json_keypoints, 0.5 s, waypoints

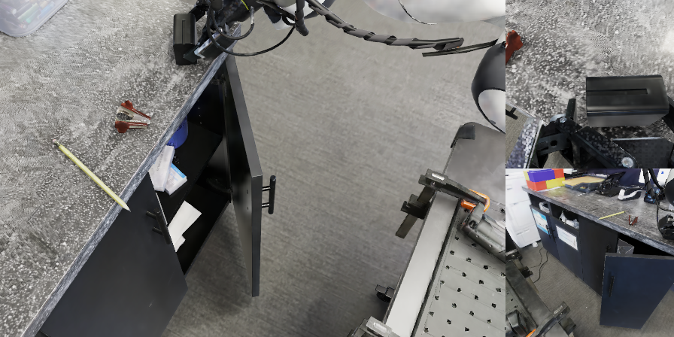R 841 -159 34, 59 40 -70, 54 -84 -2, 82. Camera 405 378 798, 24 -42 -88, -87 -49 0
{"arm": {"points": [769.9, -206.7, 118.7, 813.0, -116.3, 35.3, 868.3, -201.7, 33.3]}}

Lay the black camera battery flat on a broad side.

{"arm": {"points": [777.1, -208.9, 115.5, 834.2, -141.1, 30.5, 862.0, -184.1, 30.4]}}
